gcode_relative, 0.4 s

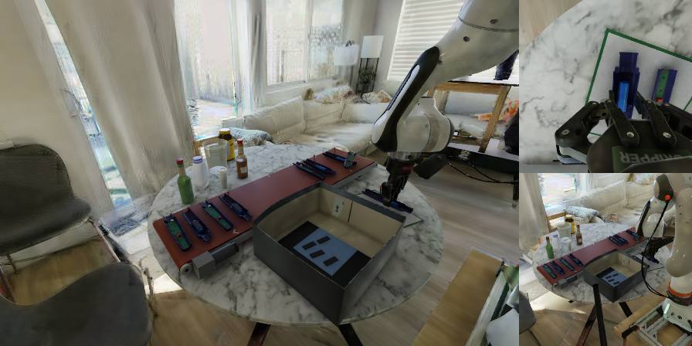R 389 -243 37, -1 0 -100, 0 100 0, 37. Camera 118 510 510, 71 -53 -46, -60 -80 -3

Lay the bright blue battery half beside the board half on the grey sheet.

G91 G1 X0.4 Y0.4 Z-8.3 A0.0 B0.0 C0.0 S0.4
